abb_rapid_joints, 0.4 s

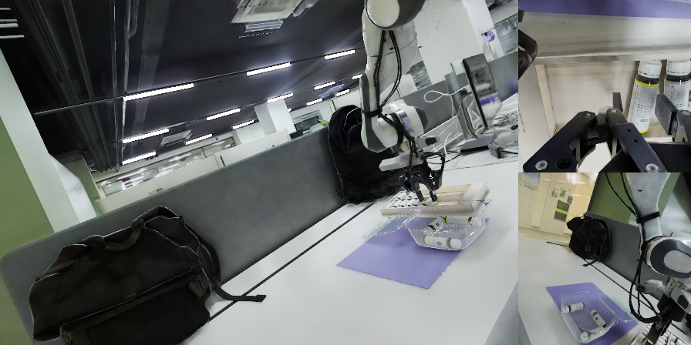R joints 0 46 -27 -108 35 145 40, 545 -284 37, -1 0 -100, 100 -1 -1, 34. Camera 60 579 377, 86 -51 -5, -49 -79 -38
MoveAbsJ [0.4,45.9,-27.5,-108.1,35.4,144.7,39.6], vmax, fine, tool0;
g_MoveTo 34.0;

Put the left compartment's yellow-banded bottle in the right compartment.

MoveAbsJ [-0.9,47.5,-25.8,-107.4,36.3,146.4,35.8], vmax, fine, tool0;
g_MoveTo 33.2;
